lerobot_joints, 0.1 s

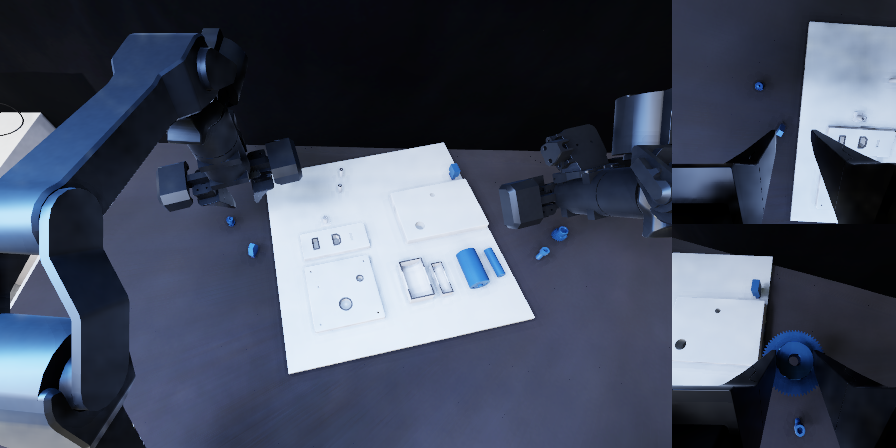R joints 1 103 70 -21 -10 -12, 459 -207 93, 59 19 -79, 30 -95 0, 29. L joints -2 117 107 -73 -3 -20, 418 244 117, 12 4 -99, 32 -95 0, 32. Camera 118 70 538, 52 6 -85, 5 -100 -4
{"right_j1.pos": 1.4, "right_j2.pos": 102.7, "right_j3.pos": 70.4, "right_j4.pos": -20.8, "right_j5.pos": -9.7, "right_j6.pos": -12.3, "right_grip.pos": 34, "left_j1.pos": -2.0, "left_j2.pos": 117.0, "left_j3.pos": 106.9, "left_j4.pos": -73.3, "left_j5.pos": -2.6, "left_j6.pos": -20.4, "left_grip.pos": 37}

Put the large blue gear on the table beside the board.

{"right_j1.pos": -3.1, "right_j2.pos": 93.1, "right_j3.pos": 57.3, "right_j4.pos": -17.3, "right_j5.pos": -10.6, "right_j6.pos": -13.5, "right_grip.pos": 24, "left_j1.pos": -2.0, "left_j2.pos": 117.0, "left_j3.pos": 106.9, "left_j4.pos": -73.3, "left_j5.pos": -2.6, "left_j6.pos": -20.4, "left_grip.pos": 37}
